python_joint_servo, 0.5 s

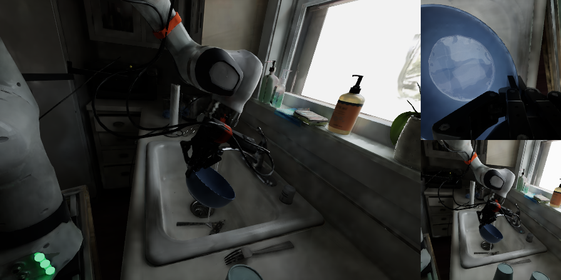R joints 4 -7 -14 -142 -2 112 -82, 344 -64 135, -39 8 -92, -88 27 39, 5. Camera 122 -419 441, 56 71 -42, 81 -58 11
arm.servo_j([0.067, -0.121, -0.253, -2.473, -0.027, 1.961, -1.426])
arm.gripper.move(0.005)

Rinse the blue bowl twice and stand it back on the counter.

arm.servo_j([0.033, 0.322, -0.278, -1.929, 0.096, 1.351, -1.570])
arm.gripper.move(0.000)
